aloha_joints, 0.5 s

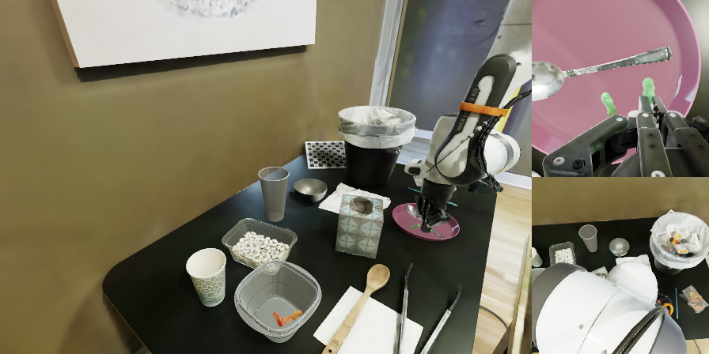R joints -32 25 1 -154 -9 179 -70, 328 -182 31, -1 1 -100, -72 70 2, 7. Camera 214 600 562, 63 -62 -47, -72 -70 -4
[-0.560, 0.441, 0.014, -2.695, -0.150, 3.119, -1.215, 0.08]

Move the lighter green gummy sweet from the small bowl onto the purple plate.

[-0.540, 0.467, -0.003, -2.678, -0.173, 3.145, -1.185, 0.03]
